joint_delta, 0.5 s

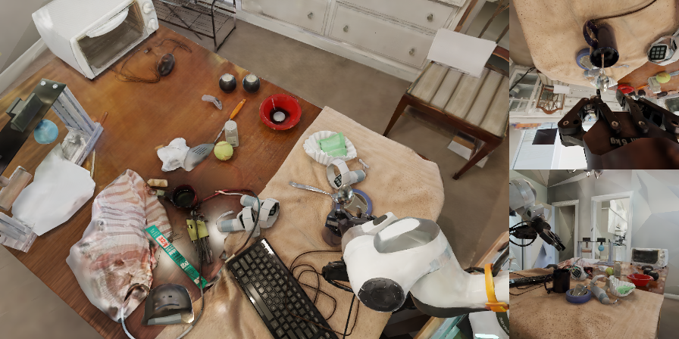R joints 46 -5 -9 -143 -59 123 128, 445 156 209, 45 -53 -72, 77 64 0, 41. Camera 359 546 1046, 35 -30 -89, -65 -76 0

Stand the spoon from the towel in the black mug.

R494497504499501499497499
